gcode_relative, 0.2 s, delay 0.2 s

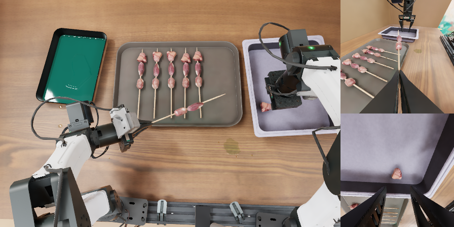R 349 -181 80, -2 5 -100, -97 -24 0, 48. L 235 170 103, 42 -84 -33, -89 -45 1, 3. Camera 32 53 880, 29 7 -95, 11 -99 -4

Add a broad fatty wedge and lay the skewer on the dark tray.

T1 G91 G1 X-0.5 Y0.5 Z-0.1 A0.0 B0.0 C0.0 S48.1
T2 G91 G1 X0.0 Y0.0 Z0.0 A0.0 B0.0 C0.0 S0.0
